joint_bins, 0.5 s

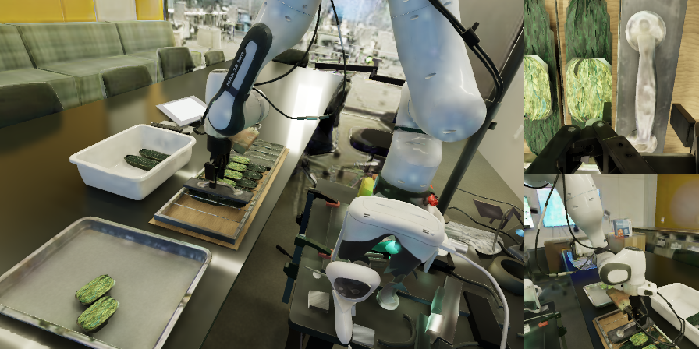R joints 13 29 -10 -133 14 162 -15, 510 8 81, 1 -1 -100, -12 99 -1, 59. Camera 123 716 586, 28 -82 -50, -92 -38 12

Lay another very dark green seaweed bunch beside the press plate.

131 108 120 134 122 116 132 169
